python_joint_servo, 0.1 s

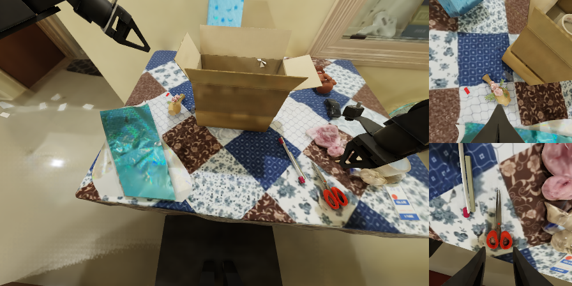R joints -100 80 121 -136 -93 -38 70, 349 -323 110, -6 5 -100, 28 -96 -6, 30. L joints 86 -50 -83 77 101 -27 -64, 647 221 232, 21 -56 -80, -80 -57 19, 0. Torso joints 140. Base. Camera 218 25 435, 50 0 -87, 0 -100 1
right.servo_j([-1.748, 1.399, 2.106, -2.371, -1.631, -0.660, 1.218])
right.gripper.move(0.030)
left.servo_j([1.499, -0.872, -1.444, 1.339, 1.758, -0.469, -1.121])
left.gripper.move(0.000)
torso.move(0.140)
base.move(0.000, 0.000, 0.000)

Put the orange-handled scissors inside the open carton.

right.servo_j([-1.611, 1.421, 2.009, -2.371, -1.624, -0.668, 1.219])
right.gripper.move(0.032)
left.servo_j([1.499, -0.876, -1.442, 1.361, 1.753, -0.469, -1.114])
base.move(0.000, 0.000, 0.001)
